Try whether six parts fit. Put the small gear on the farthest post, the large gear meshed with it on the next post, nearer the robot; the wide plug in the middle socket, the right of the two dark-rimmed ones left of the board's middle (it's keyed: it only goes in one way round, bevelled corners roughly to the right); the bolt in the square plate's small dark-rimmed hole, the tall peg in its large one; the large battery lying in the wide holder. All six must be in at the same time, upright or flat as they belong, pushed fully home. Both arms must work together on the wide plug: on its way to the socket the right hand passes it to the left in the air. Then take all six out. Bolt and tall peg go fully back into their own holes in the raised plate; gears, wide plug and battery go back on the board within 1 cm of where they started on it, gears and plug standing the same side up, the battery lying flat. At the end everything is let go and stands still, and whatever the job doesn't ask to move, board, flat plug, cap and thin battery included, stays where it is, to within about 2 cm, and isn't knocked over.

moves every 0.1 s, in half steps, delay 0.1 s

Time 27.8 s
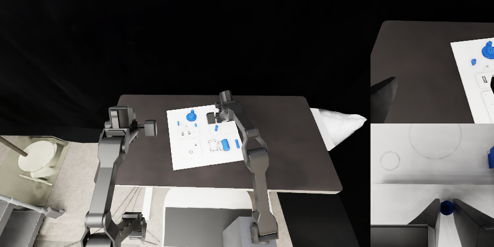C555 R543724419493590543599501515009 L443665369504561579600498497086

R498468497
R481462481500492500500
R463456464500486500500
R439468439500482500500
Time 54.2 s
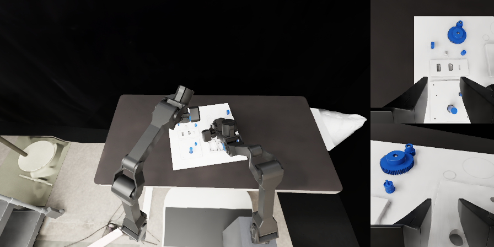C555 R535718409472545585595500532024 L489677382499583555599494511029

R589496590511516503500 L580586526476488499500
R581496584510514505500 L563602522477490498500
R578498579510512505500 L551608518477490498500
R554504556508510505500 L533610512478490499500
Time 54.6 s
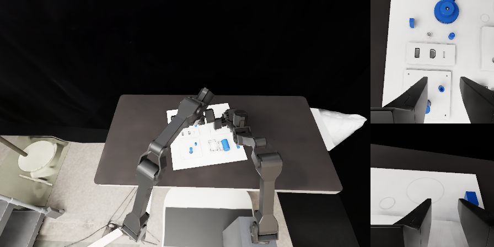C555 R551718426480538590598500522024 L502697385496591540598496519029

R533514534504508502500 L521602508480490498500
R511512514 L509576504486492500500
R505504504 L504554502490494499500
L500524500
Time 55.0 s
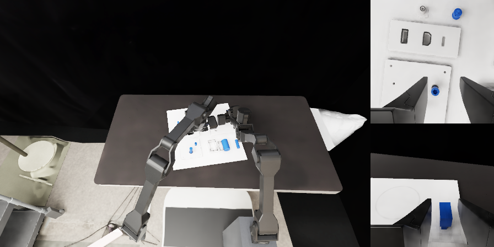C555 R555721430482536591598501519024 L505713385494595530597498525029

L500508500
hold
hold
R500510500
R499522498
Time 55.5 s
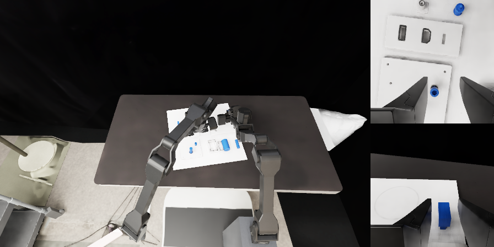C555 R555721430482536592598501519024 L505714385495595529597498526029

R499526498
R500522500
R500510500502500499484
R498504501500500500484
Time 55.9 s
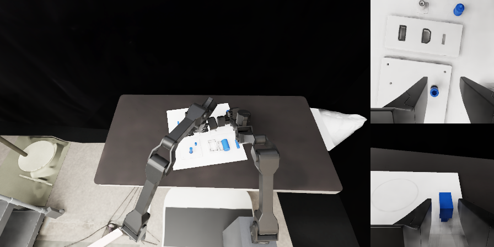C555 R555725430482536592598501519013 L505714385495595529597498526029

R500500500500500500495
hold
hold
hold
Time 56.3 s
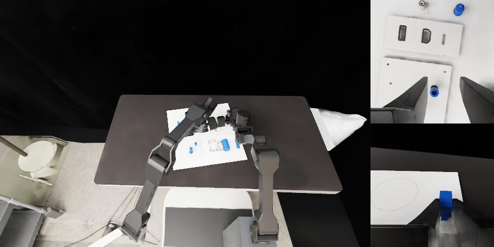C555 R555725430482536592598501519009 L505714385495595529597498526029

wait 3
R501486497
R500472493
R493468469
R482474448500496500500
R471484424
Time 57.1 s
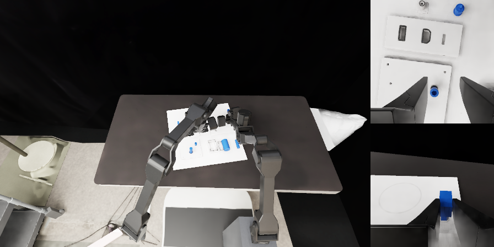C555 R554720424481536591598501520009 L505714385495595529597498526029

R467486410500494500500
R472488414
R475490426
R472492425500498500500
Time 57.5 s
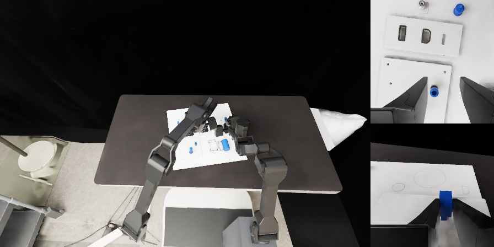C555 R548717410478536591597501523009 L505714385495595529597498526029

R464494416500496500500
R443492406500494500500
R425490403500494500500
R401492420500494500500
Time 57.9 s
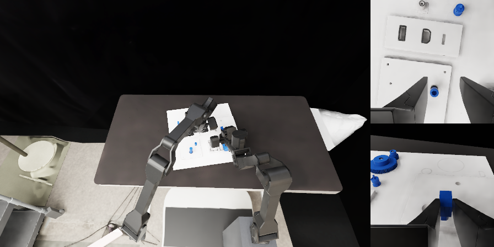C555 R539716392476536590597500526009 L505714385495595529597498526029

R389496439500494500500
R385496463501494502500
R389496477
R415496489501498502500
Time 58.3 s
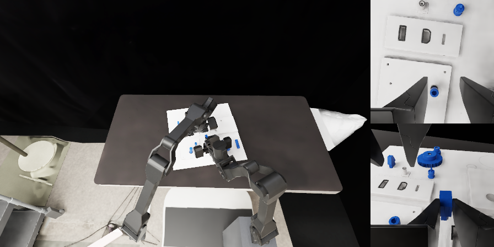C555 R514715381472536589595500530009 L505714385495595529597498526029

R443500491
R475500497
R493498500
hold
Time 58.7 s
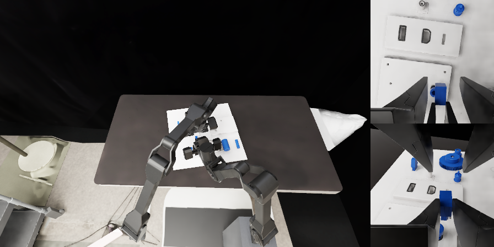C555 R507715380471535589595500531009 L505714385495595529597498526029

hold
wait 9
L500512496500498500500
L500524493501496502500
L503530493
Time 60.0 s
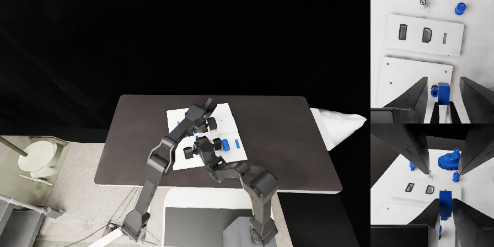C555 R507715380471536589595500531009 L505716385494595529596498527029

L502526496500498500500
L501518497
L500512500
L502506499500500500480
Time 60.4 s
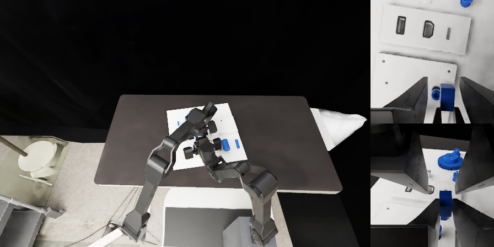C555 R507715380471536589595500531009 L505720384493595529596498528029

L502502499500500500479
L500502500500500500493
hold
hold
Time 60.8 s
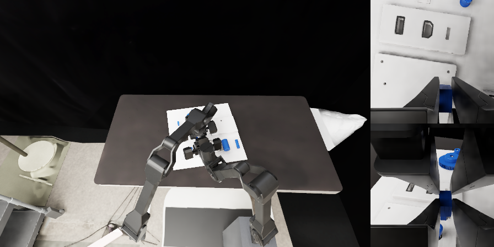C555 R507715380471536589595500531009 L505721384493595530596498528009

hold
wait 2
R499500498500498500519
R498498501502498499519
R500500500500500500511
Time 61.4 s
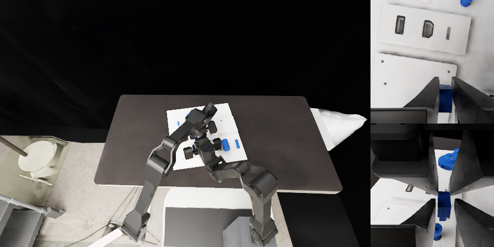C555 R507714380471535589595500531031 L505721384493595529596498528009

hold
hold
hold
hold
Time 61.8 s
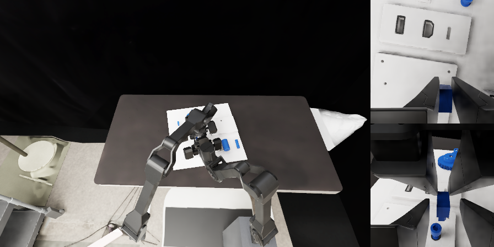C555 R507715380471536589595500531027 L505721384493595529596498528009

R504498483
R510496468
R523498453
R538496451
R553496467493494485500
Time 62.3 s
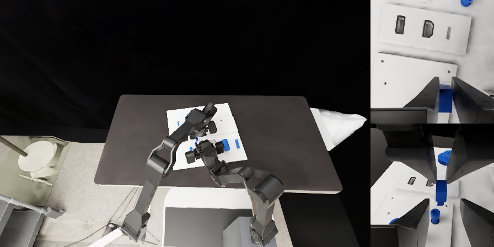C555 R510714373471535589595500531027 L505721384493595529596498528009

R561496485486486473500
R546496497485482472540 L490498518500504500500
R529498498487484475540 L480498536500508500500
R530498503484478470536 L461504567499516503500
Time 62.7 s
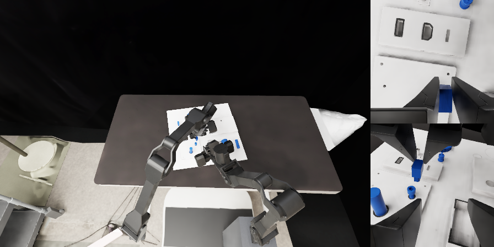C555 R521712371469549582590488541063 L503720387494595530597498526009

R541500505478470462514 L452510586499520503500
R544500506474464458500 L461522569499516503500
R546500506474462458500 L478532540500512500500
R545500507474456462500 L497524514500508500500
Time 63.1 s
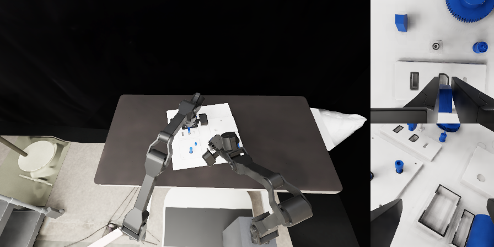C555 R528712372468567567576476560077 L496724400496595530599499516009

R546502509473454465500 L498510504
R547502511474452466500
R547502511473452468500
R545502512473452472500
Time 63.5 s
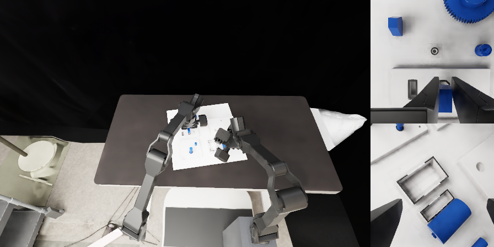C555 R537711375469585543546474585077 L495726400497596529599499513009

R540502511474452476500
R542502511474450481500
R543500513472448482500
R541500512474450485500
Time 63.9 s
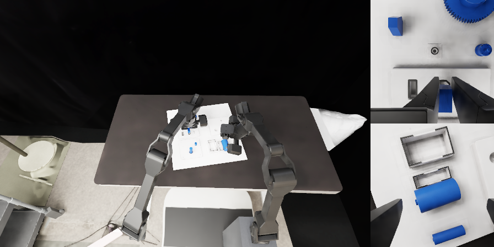C555 R545711378472595515510487599077 L495726400497596529599499513009

R537502510475454490500
R520504506485474495500
R507502500494492499500
hold
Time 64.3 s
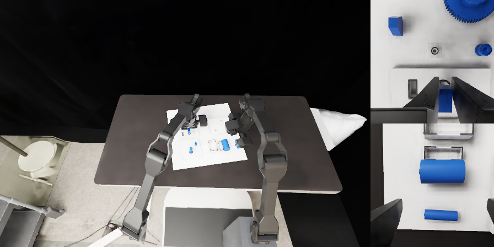C555 R551712380476597496484501599077 L495726400497596529599499513009

hold
hold
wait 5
L500506500
L503512498
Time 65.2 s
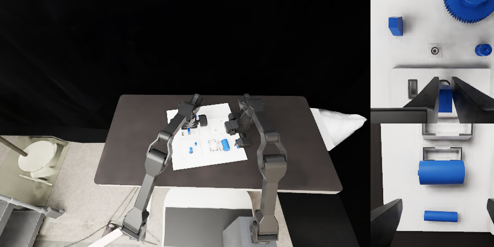C555 R551712380476597495485501599077 L495726400497596529599499513009

L502512499
L500510500
L498508501
L498506501
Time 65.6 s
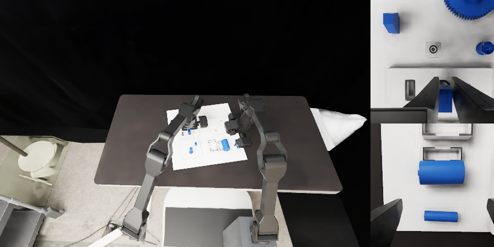C555 R551712380476597495485501599077 L496728400497596529599499513009

L500506500
L500506500
L500508500
L500506500
